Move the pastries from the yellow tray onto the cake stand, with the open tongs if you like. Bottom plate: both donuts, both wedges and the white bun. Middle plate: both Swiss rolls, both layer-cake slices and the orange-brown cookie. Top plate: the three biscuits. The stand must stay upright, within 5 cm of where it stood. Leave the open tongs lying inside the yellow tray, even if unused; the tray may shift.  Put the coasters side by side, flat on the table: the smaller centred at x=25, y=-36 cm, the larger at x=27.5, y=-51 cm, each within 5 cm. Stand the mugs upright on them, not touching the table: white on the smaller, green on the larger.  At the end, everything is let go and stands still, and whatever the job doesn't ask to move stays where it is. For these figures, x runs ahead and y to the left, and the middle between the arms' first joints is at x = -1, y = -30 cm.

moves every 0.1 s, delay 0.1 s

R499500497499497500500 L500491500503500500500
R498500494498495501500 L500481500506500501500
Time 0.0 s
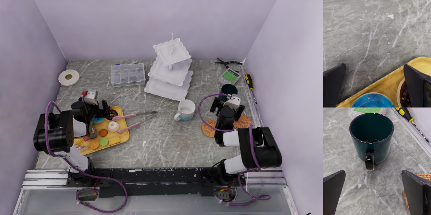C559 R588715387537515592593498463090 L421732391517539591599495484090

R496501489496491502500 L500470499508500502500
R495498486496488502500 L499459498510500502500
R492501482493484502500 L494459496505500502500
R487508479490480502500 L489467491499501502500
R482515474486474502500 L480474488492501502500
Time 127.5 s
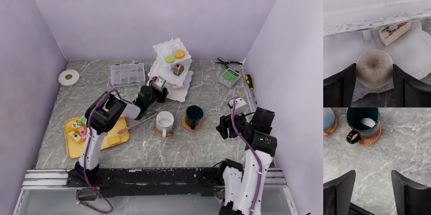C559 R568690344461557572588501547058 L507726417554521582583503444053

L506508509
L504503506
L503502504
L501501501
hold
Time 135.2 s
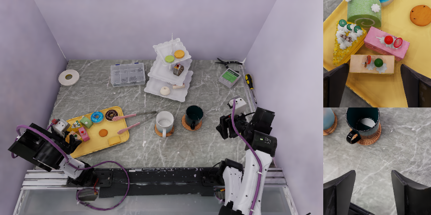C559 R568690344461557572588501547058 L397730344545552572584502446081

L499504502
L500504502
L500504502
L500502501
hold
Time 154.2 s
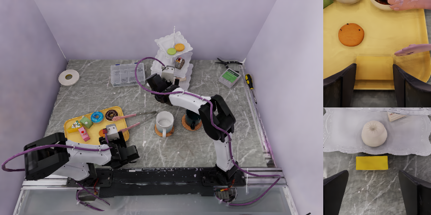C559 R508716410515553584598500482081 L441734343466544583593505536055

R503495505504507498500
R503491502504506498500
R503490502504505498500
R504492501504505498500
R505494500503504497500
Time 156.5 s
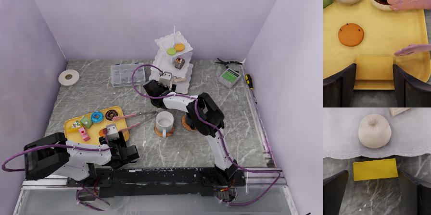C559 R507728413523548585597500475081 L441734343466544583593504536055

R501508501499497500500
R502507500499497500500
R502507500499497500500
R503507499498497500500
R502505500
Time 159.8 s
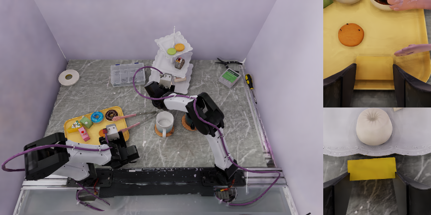C559 R508732413520550584597499477062 L441734343466544583593504536055

R499498501501500500493
R499498501501500500493
R499498501
hold
hold
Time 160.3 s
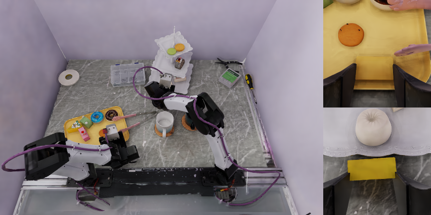C559 R508732413521549585597499477062 L441734343466544583593504536055

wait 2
R498498493
R496498485
R496494478
R496491473
R497480476499500500490
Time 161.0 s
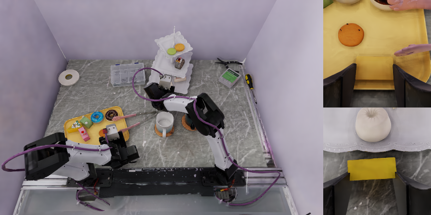C559 R507731411521548585597498477062 L441734343466544583593504536055

R501474481
R505463488500500498490
R506454492503498497490
R505444496508494497490
R505436498512491496490
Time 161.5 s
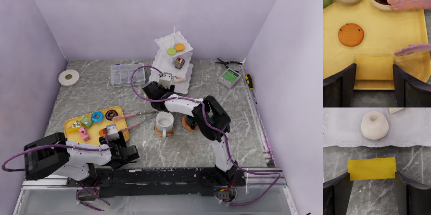C559 R506719407519546587598501478062 L441734343466544583593504536055

R507438499513489495490
R508445501513489494490
R508456506511490494490
R507465510509490495490
R507478513506492496490
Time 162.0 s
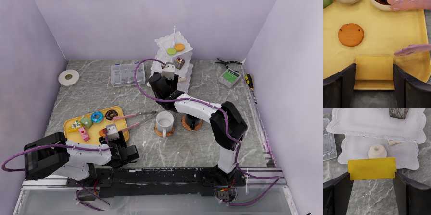C559 R508695407511530595599502488062 L441734343466544583593504536055

R508487515504493497490
R505496510502494498490
R501501505500494498490
R497504501499495499490
R496503500499495499490
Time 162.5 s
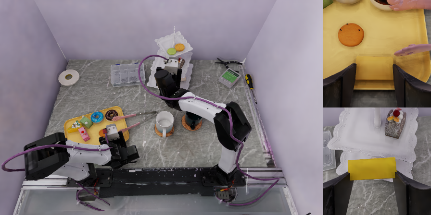C559 R511689411509524597600500491062 L441734343466544583593504536055

R497503500499496500490
R497503500499496500490
R498503500499496500490
R499502500
hold
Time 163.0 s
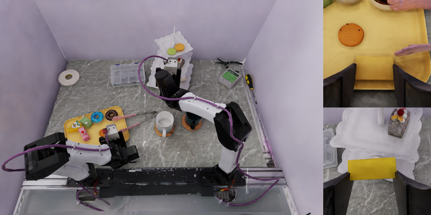C559 R511690411506525597600499494062 L441734343466544583593504536055

hold
hold
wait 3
R502500509
R502499517
R502499526
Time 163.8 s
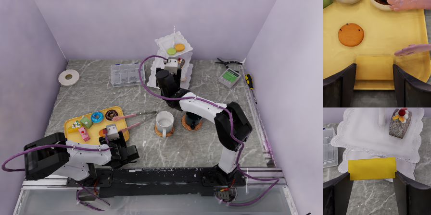C559 R511690411504525597600500496062 L441734343466544583593504536055

R499498532
R495503535
R494511534498498498490
R494516530498498498490
R495518528498498498490
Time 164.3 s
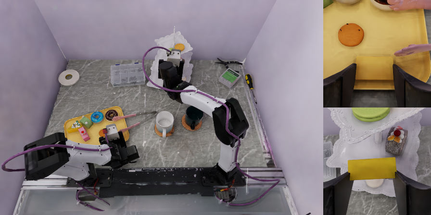C559 R513687422506523597600501494062 L441734343466544583593504536055

R494519524
R493519522
R493518519
R494517517
R494513513
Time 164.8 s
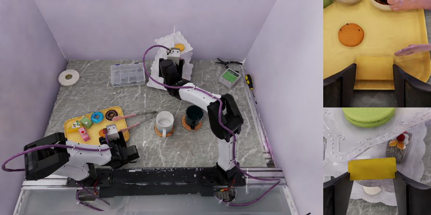C559 R514692428505525597600500495062 L441734343466544583593504536055

R494509511
R493506509
R493506508
R494507508
R495507506
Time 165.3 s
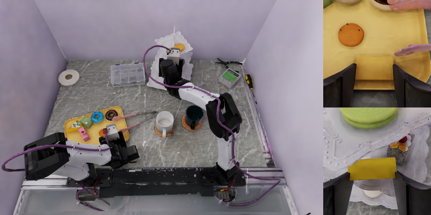C559 R513693430505525597600500495062 L441734343466544583593504536055

R497506503
R499502501
R499498501
R499497500
hold
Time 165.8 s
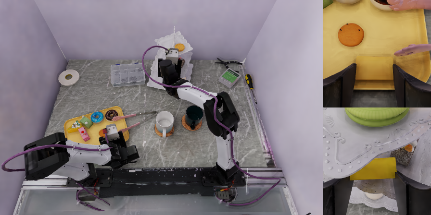C559 R512695431504525597600500496062 L441734343466544583593504536055

hold
hold
R500500499499501500514
R500500499499501500513
R500495494499501500511
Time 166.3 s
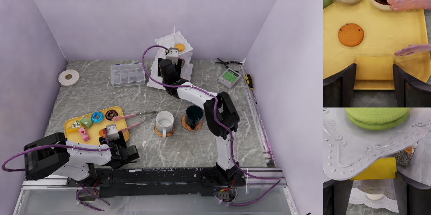C559 R512695431504525597600500496068 L441734343466544583593504536055

R500492487
R500492479
R502489472
R502487466
R503486462
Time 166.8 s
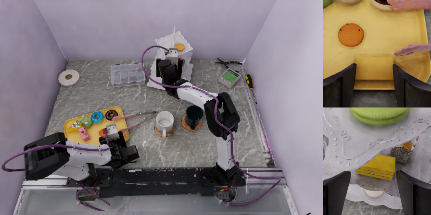C559 R512694428504526597600499496074 L441734343466544583593504536055

R504483465501503500500
R505483467
R505476471501502499500
R505469473501501498500
R505455478502501498500
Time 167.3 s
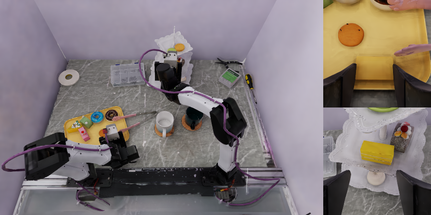C559 R510688419504524597600498497074 L441734343466544583593504536055

R504443483503500498500
R504433493506500498500
R505428501508499498500
R510434510508499498500
R513443517508499498500
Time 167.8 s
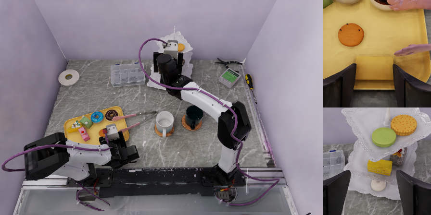C559 R509668418502516599600499498074 L441734343466544583593504536055

R516460524507499498500
R517478529505500497500
R513499528502500496500
R507509526501499496500
R502509516500498497500
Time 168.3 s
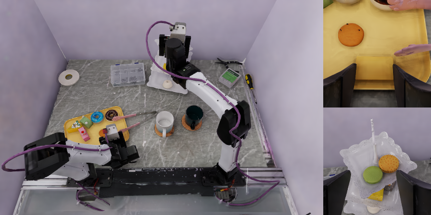C559 R515653428505507600600500495074 L441734343466544583593504536055

R500502508
R498495503
R498493501
R498494501
R499496501
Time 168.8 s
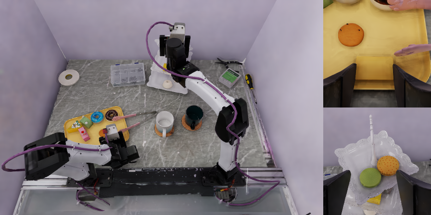C559 R516655430504507600600497496074 L441734343466544583593504536055

R499496501
R500497500
R500498500
hold
hold
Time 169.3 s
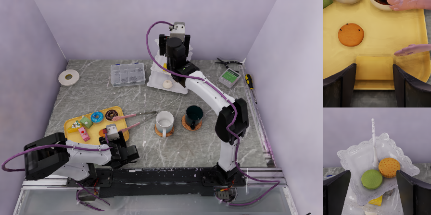C559 R515654431503506600600498497074 L441734343466544583593504536055

hold
R502502510500501500493
R502503520500500499493
R502505529500500499486
R502512533498500497486
R500515529497499497486
R498514525496498496486
